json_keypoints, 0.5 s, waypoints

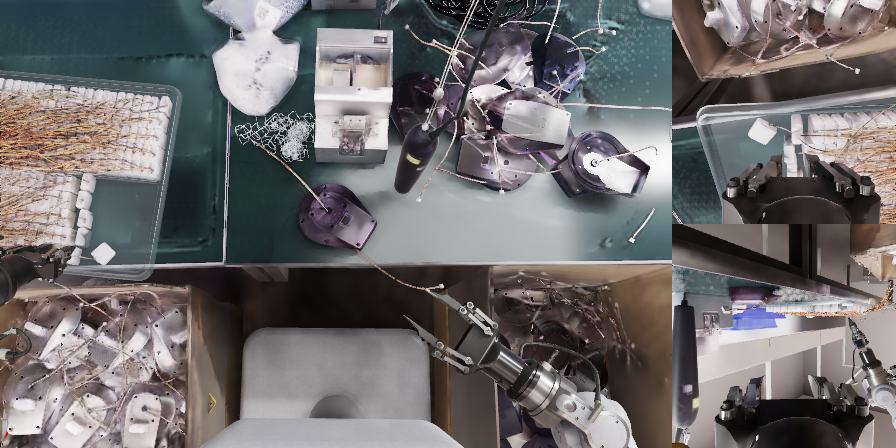R 235 -126 122, 58 82 0, -82 58 0, 50. L 327 447 65, 42 -5 -91, 12 99 0, 22. Camera 177 0 951, 22 0 -98, 1 -100 0
{"right": {"points": [165.9, -223.9, 121.7, 263.5, -146.0, 122.1, 206.8, -105.9, 121.9]}, "left": {"points": [277.2, 453.7, 174.2, 329.8, 468.3, 65.3, 324.7, 426.3, 65.4]}}

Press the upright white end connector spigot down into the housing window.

{"right": {"points": [165.8, -223.8, 121.7, 263.7, -146.2, 122.1, 206.6, -105.7, 122.0]}, "left": {"points": [269.9, 458.7, 155.6, 322.1, 475.2, 46.8, 318.6, 434.2, 46.8]}}
